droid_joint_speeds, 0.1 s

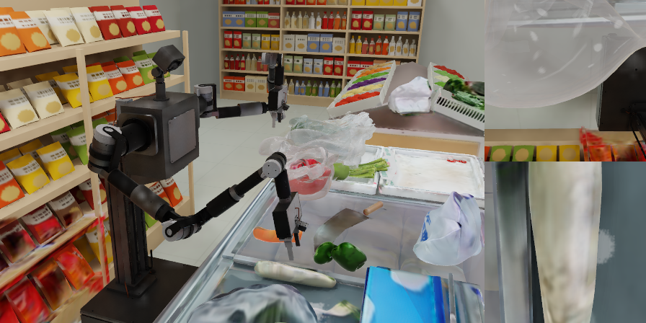R joints 160 -77 -99 -63 17 119 1, 729 -369 117, 21 0 -98, 3 -100 0, 81. L joints -1 49 -45 -109 -111 133 -76, 424 430 292, -3 2 -100, -1 -100 -2, 82. Torso joints 492. Base. Camera 1035 -1629 877, -33 88 -34, 93 36 0

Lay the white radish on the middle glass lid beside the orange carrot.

[-0.37, 0.29, -0.64, -0.01, 0.72, -0.67, 0.37, 0.00, 0.00, 0.00, 0.00, 0.00, 0.00, 0.00, 0.00, 0.00, 0.000, 0.000, 0.000, 0.02]
